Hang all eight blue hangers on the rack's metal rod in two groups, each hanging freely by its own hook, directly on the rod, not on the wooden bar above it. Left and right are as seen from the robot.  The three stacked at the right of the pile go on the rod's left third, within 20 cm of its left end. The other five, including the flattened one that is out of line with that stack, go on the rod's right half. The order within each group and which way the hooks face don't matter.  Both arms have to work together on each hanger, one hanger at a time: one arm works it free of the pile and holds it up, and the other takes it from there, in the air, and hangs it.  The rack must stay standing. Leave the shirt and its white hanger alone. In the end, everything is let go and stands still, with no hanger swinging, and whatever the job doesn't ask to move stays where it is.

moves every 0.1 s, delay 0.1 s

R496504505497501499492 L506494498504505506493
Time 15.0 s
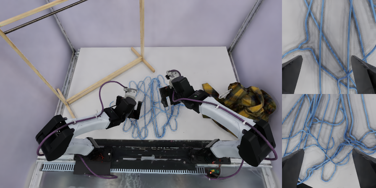C561 R531708359468574560592508538087 L478729353522568570595500470087

R492507509495502497492 L512488495507510512493
R489510514492503496486 L517482494511514517488
R486505517492503496491 L518476497514515520493
R486500519493504497486 L517471502516514520488
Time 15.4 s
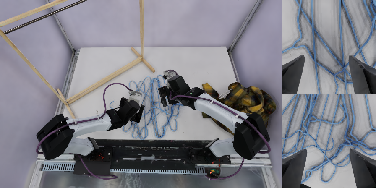C561 R529714361473580553593507537072 L483728348524568570590512457074

R485500517493505497492 L515470502517513521493
R486502515493505497487 L515470501518513522488
R487504513492505496492 L515470500518514523493
R486504512492505496487 L515469500518514523488
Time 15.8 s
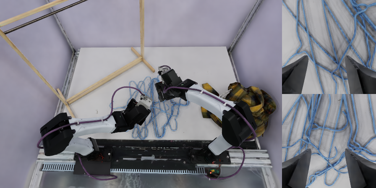C561 R525715366477584548594506534059 L488723346525563573579531447063

R485503511492506495492 L514468500518514523493
R484503509492505495486 L515467500518513522488
R483502506492505495491 L515467498518513522493
R483503504492505494486 L516467497518513522488
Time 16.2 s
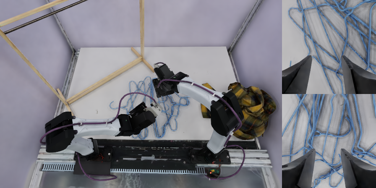C561 R520719371482590540595506530041 L495716343527557578559554440048

R483502502493505494492 L516468497518513522493
R488501500495504495494 L511473500515509517494
R491501499495503495492 L509475501513507515493
R493500499496503495492 L507476501512506513493
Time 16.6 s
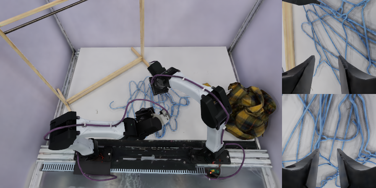C561 R516721373486593534596504527031 L499712340528552580540570440040

R491499501496503496494 L509475500512506512495
R492499500497503496500 L509477500511506510500
R494499498498502497500 L506480502509503507500
R494499499498502497492 L504483503507501505500
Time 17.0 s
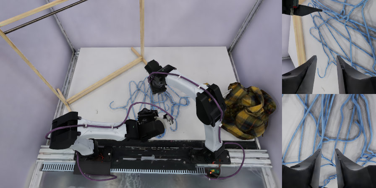C561 R514722374489595531597503525025 L501709339530550581528577443035

R492499500498502497492 L503485504506499502500
R490499502497502496494 L503486504505499501500
R490501501497502496500 L503487504505498500500
R493500498497502496500 L503487503504498500500
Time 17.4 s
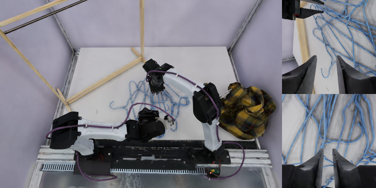C561 R512722376491595528597502524018 L501708339529549582525579444035

R496499496498502497500 L503489503504499500500
R498496496 L501493502
R497495497 L499497501
R497495498
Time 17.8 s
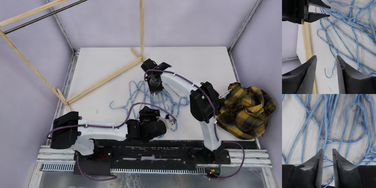C561 R512723375493596526597501522018 L502705340528546584525581447035

R496495498
R497496499
R499498499
hold
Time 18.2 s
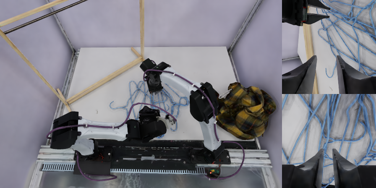C561 R510722374493596527597501522018 L502705340528546584525581447035

R502501500
hold
hold
hold
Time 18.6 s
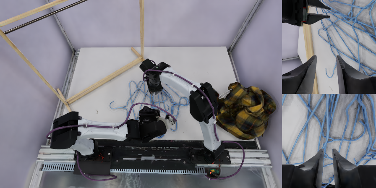C561 R511722374494596527598500522018 L502705340528546584526581447035

hold
R498508504
R498516507
R497515506
R497516508502499501500
R497515509
R498513508
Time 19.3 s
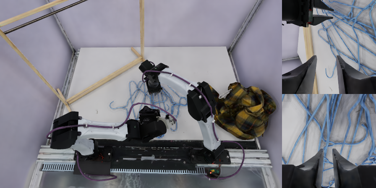C561 R510726376494596527598500522018 L502705340528546584526581447035

R500515506
R502517504
R503515503
R504515504
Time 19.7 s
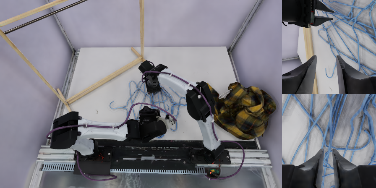C561 R509728377493596528598501522018 L502705340528546584526581447035

R504515504
R504514504
R504515504
R505516504
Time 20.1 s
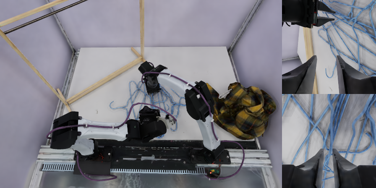C561 R508730377493596528598501522018 L502705340528546584526581447035

R505514504
R505512503
R506509503
R506508503
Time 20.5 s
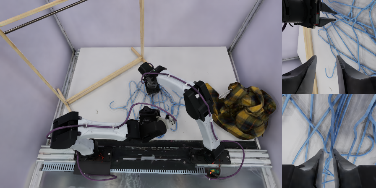C561 R508732378493596528598501522018 L502705340529546584526581447035

R506508502
R506508502
R505506501
R503503502
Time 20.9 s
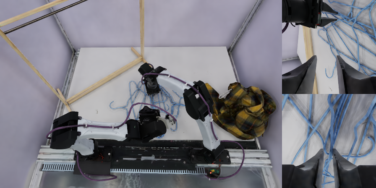C561 R509733378494596527597500522018 L502705340529546584526581447035

R502501502
hold
hold
hold
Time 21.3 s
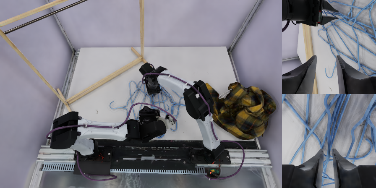C561 R509734378493596528597500523018 L502705340529546584526581447035

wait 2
R500500499499500500492 L502496503502502503500
R500500499500500500492 L504492507504505507500
R500500499500500500485 L506488510505508510500
R499500499500500500490 L508486512506510511500
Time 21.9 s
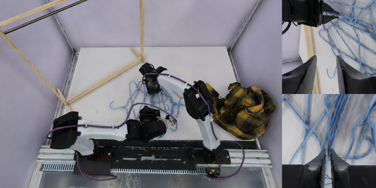C561 R509734378494596528597500523004 L503704341530545584520583448035

L509484513507510512500
L509482516508510512500
R500489500 L509481517508510512500
R500478501 L510480517508510511500
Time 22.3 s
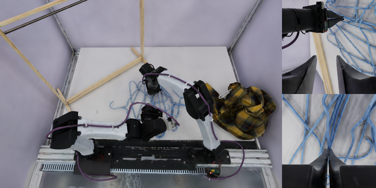C561 R510734378494596528597500523003 L504702343533545583506587451035

R500465503501501503498 L511480517508510511500
R500452506502502505498 L511479516508511511500
R499443509504503508498 L511479515508510510500
R500436509505504511498 L511479515508510509500
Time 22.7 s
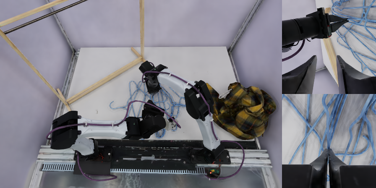C561 R510730379494596527597500522003 L506699346535543583490590457035

R499435508506504512498 L510480513507508507500
R498430508508504514498 L510480513506507506500
R497428509509504515498 L510481513506507505500
R497428509509505516498 L510480513506507505500
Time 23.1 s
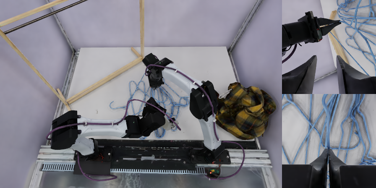C561 R511718383489594532598505519003 L508697348538543582478590463035

R497427509509505517498 L511479514506507505500
R498426509509506517498 L510478513507507505500
R499427508509506518498 L511478514507507504500
R499426507509505518498 L510477514507507504500
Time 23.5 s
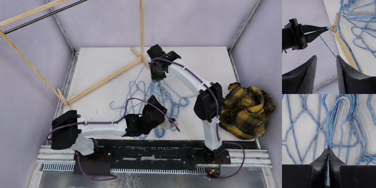C561 R512702388480589540598516515003 L509695351541542581467589470035

R500426505509505518498 L510477514507507504500
R500425505509505518498 L509477514506507504500
R498440501507504515498 L510476516507509505500
R497454497505502511498 L510474517508510506500
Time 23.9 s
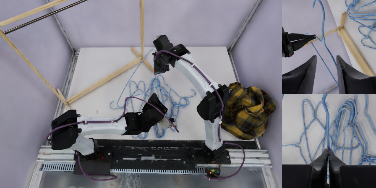C561 R513689392472584547596526511003 L510693353543542580458587477035

R497467493503501508498 L511474520509510507500
R497473493503500507498 L511475521509510506500
R496473494503500507498 L513479524507508504500
R496473495504500507498 L514483525506506502500
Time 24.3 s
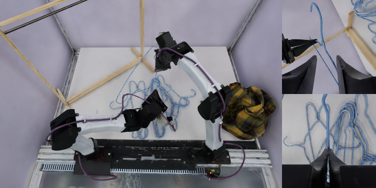C561 R514687391471583547596528510003 L511691358546542579448584486035

R497474495504500506498 L515486523504504500500
R498478497504500504498 L516492520503503499500
R498486499503500503498 L514497518
R498497500 L513497517
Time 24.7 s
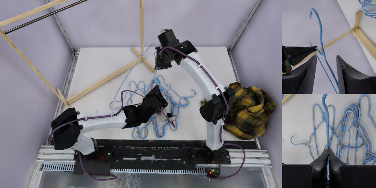C561 R513679390467579551594532511003 L513689362548540578447584489035

R498506500 L512495517
R499509501 L512494517
R499508501 L511495517
R499508501 L509495515
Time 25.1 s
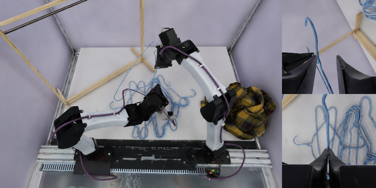C561 R513678390466579551594533511003 L515690365548540578446584490035

R499508501 L508494512
R499508501 L508493510
R499507501 L508492509
R498506501 L507492509
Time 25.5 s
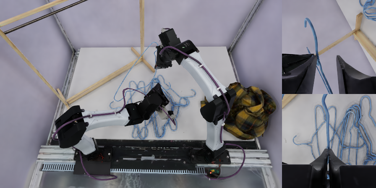C561 R513679390467579551594533510003 L515691365548540578446584490035

R498504502 L507493509
R498504502 L506494508
R498503502 L503497505
R499503502 L501499502
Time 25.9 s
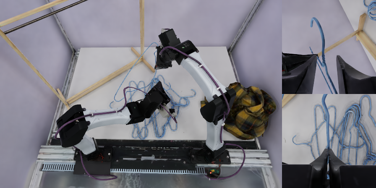C561 R513679390467580551594533510003 L517689367549539578448585490035

R499503501
R499503501
R499502500
hold
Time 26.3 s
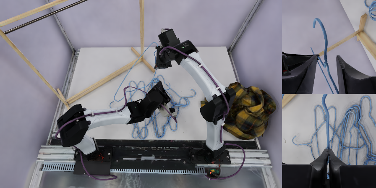C561 R513680390467580551594533510003 L517689368549538578448585491035

hold
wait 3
L501502503500500500495
L502503505500500500495
L502503505500500500489
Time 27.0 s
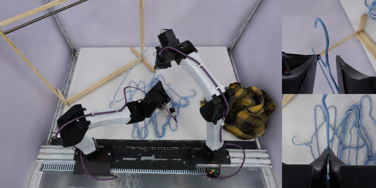C561 R513680390467580550594532511003 L517689368549538578448585491031

L503502503500500500492
L503500501500500500484
L503498501500500500489
L502499501500500500479
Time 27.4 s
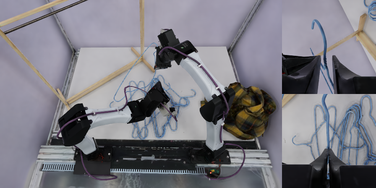C561 R513680390467580550594532511003 L517690369548539578448585490017

L501500500500500500486
L501502500500500500492
hold
R501500499500500500515
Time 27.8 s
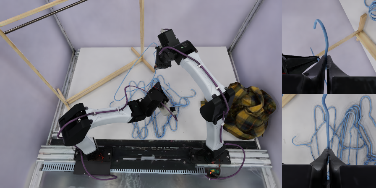C561 R513680391467580551594532510003 L517690370548539579448585490003

R501500499500500500515
R500500499500500500513
hold
hold
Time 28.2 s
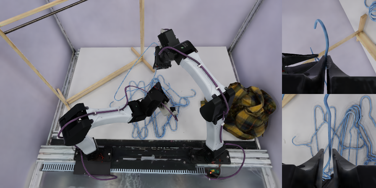C561 R513680391467580551594532510017 L518690370548538579448585490003

hold
hold
R502496498
R503492496
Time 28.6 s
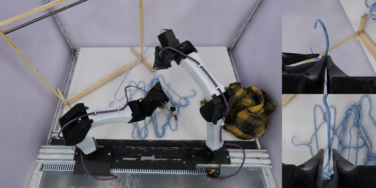C561 R513681390467580550594532510017 L518690370548538579448585490003

R508480489
R513469481
R525466485500500499500 L487494506501499494497
R534463491 L475489513501498487497
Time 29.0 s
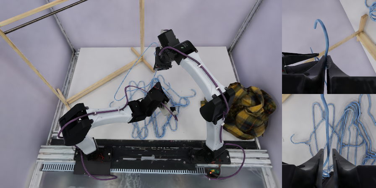C561 R514679388468581549595531510017 L518689370549538579449585491003

R541469499501500498500 L464483519502496481497
R545479504500500497500 L457475522502495476497
R540489506499500495500 L463464522504495472497
R531500507498498495500 L468462520504497469497
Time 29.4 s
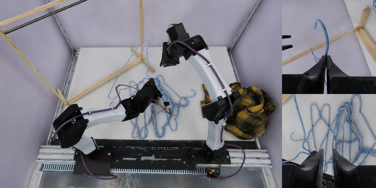C561 R523672389469581550595531509017 L508687376549531581460591489003

R520511507497498494500 L473461520503497469497
R512519509495497494500 L475462520503497469497
R506525510495498494500 L480458520503497469497
R504527509494499494500 L482455520503498469497
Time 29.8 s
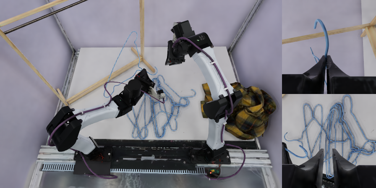C561 R528673391471582549596528509017 L500678384550516585484598491003

R502525505495499494500 L484451520504498469497
R501525502494500493500 L485444522505498468497
R500527497493500492500 L486441522506498467497
R499529493493500491500 L486444523505498468497
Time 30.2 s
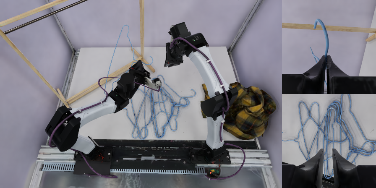C561 R527680392474586544596525509017 L494665392548499588513599494003

R500529488492500490500 L486450523504498469497
R503528485492500490500 L487455525503498470497
R504526485493501491500 L487458525502498470497
R505527484492502491500 L486458525503498470497
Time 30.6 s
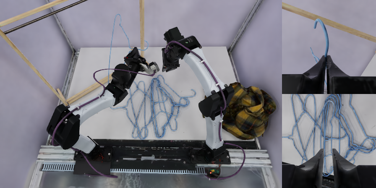C561 R525688388479590537598519510017 L490651400542484589538593499003

R504524484494502492500 L485457524503498469497
R502519485496502493500 L484457524503497469497
R500520485496502493500 L484457524503497469497
R499517486498502494500 L483457524503497469497
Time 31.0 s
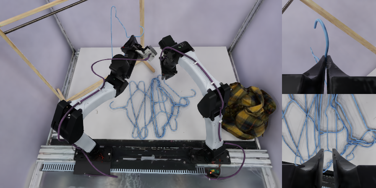C561 R524699382486595527599512509017 L487638408534471590560580503003

R498517488499503494500 L481459524503496469497
R497521488499503494500 L481460525502496469497
R497524488499503494500 L481461525502496468497
R496526489500503495500 L482465524502496470497
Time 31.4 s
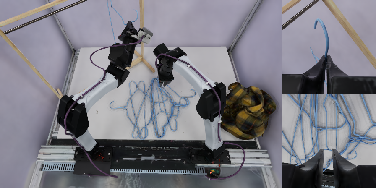C561 R522708377491597522599507510017 L484624415521459589579560509003

R499518493501503496500 L485479518500497477497
R499514495502503497500 L487487516498498481497
R499510498503503498500 L488492514497499484497
R500511497502503497500 L489491514498499485497
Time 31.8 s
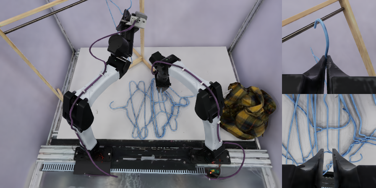C561 R520716374494598519599504509017 L481615419509453588590542513003

R501509497501502497500 L490493513498499487497
R501504499502502498500 L492498512497499490497
R502505499502502498500 L494501511496499492497
R504506498501502497500 L495502510496499493497
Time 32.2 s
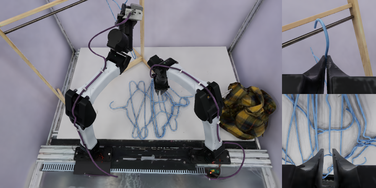C561 R519720373495598519600503509017 L479611421503452587593533515003

R503505498501502497500 L494502510497499493497
R503504499501502497500 L494501509497499493497
R503506498501502497500 L494501509497500494497
R504506498500502497500 L494501509497500494497
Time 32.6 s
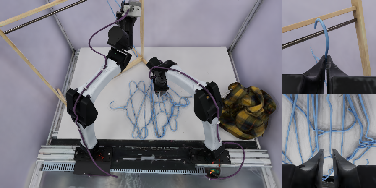C561 R518722372495598519600503510017 L478610423500452588595528516003

R505504498500502497500 L495503508497500496497
R505501500500502497500 L496505507497500497497
R506501500500503497500 L498507506497500498497
R506501500500502497500 L498507506497500498497
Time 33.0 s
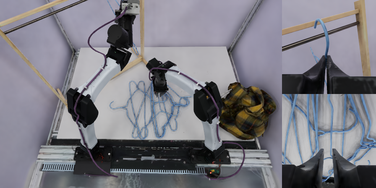C561 R518722372496598519600503509017 L478609423498451587595525516003

R506501500500502497500 L498507506497500499497
R506501500500502497500 L498506506497500499497
R505501499500502497500 L498505505
R504501498 L498503503
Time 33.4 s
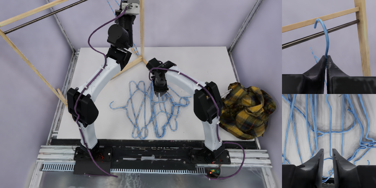C561 R519722372497598520600501508017 L477610424498453588596525516003

R503501498 L499502501
R502501497
R501501497
R500501498
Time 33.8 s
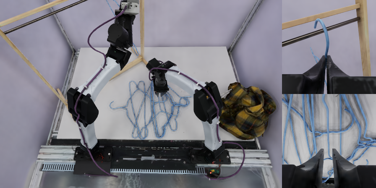C561 R520722372499598520600500507017 L477611425498454589596525515003

hold
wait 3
L496500505
L493501511
L490502515501500499497
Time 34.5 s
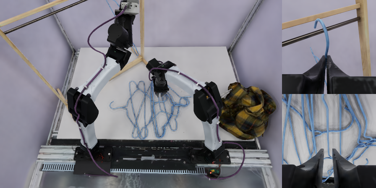C561 R520722371499598520600499507017 L476610425497454589596524516003

L492503517
L496504516
L499503514501503499497
L500502511501503499497
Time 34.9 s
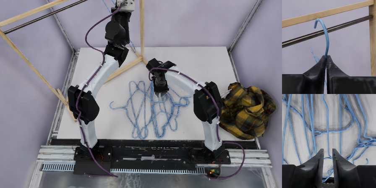C561 R520722371499598520600499507017 L472612430494454589596523519003

L500502511502503499497
R499508502 L501504511502503499497
R499516504500499501500 L500505511502502499497
R499516504 L501503507502502499497
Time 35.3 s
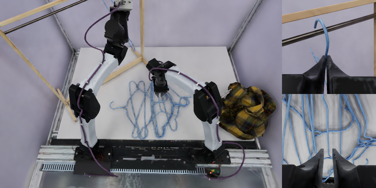C561 R520723371499598520600499507017 L470613433493454589596522519003

R498519506 L502501504500502497497
R497517509 L503498502499503495497
R496513509502499502500 L503497501499502495497
R497512509 L503501501495502494497
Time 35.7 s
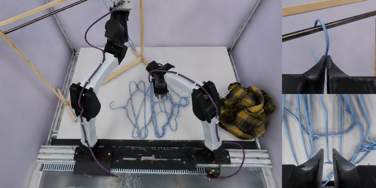C561 R520728371500598519600499507017 L470613435493455589597519517003

R498511508 L503507502491501493497
R499509508 L504509503492501495497
R499510507 L505509502491501495497
R499510508 L506510502490501494497
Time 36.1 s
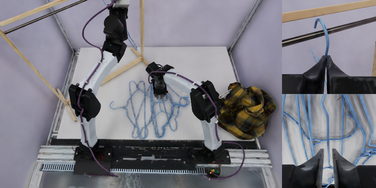C561 R519730372500598519600499507017 L469613435490460591598514517003

R500509507 L506509501491501495497
R500510507 L506508500492501495497
R500511507 L507511500492501495497
R500509507 L508510500493501496497
